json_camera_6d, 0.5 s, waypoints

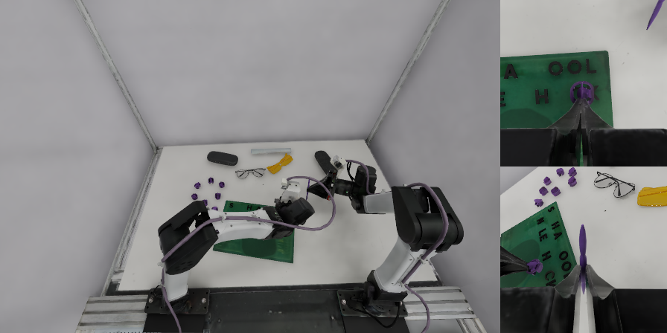R 236 85 847, -90 -21 38, 43 -40 81, 6. L 132 178 817, 20 -18 96, 97 14 -17, 1. Camera 825, -3 -65 -76
{"right": {"position": [0.236, 0.085, 0.847], "rotation": [0.021, -0.894, -0.448, 0.431, -0.397, 0.811], "gripper": 0.006}, "left": {"position": [0.132, 0.178, 0.817], "rotation": [0.103, -0.974, -0.200, 0.975, 0.139, -0.174], "gripper": 0.001}}

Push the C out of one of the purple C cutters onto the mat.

{"right": {"position": [0.234, 0.074, 0.834], "rotation": [0.007, -0.869, -0.494, 0.399, -0.451, 0.798], "gripper": 0.000}, "left": {"position": [0.215, 0.206, 0.796], "rotation": [0.272, -0.938, -0.217, 0.891, 0.330, -0.312], "gripper": 0.000}}
